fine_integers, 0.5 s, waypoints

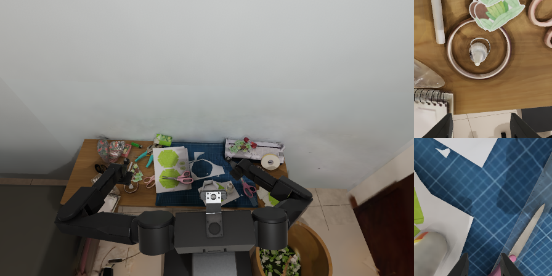R 407 -172 83, 14 13 -98, 67 -74 0, 26. L 363 463 116, 1 0 -100, -17 -99 0, 45. Camera -197 48 1354, 57 -4 -82, -4 -100 2
40679,-17190,8314,-28545,-11080,-2690,2579,36316,46340,11617,31289,-2709,105,4549

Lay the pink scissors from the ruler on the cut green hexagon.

34481,-25751,6781,-29873,-8119,-2168,2704,36317,46340,11617,31295,-2716,113,4628
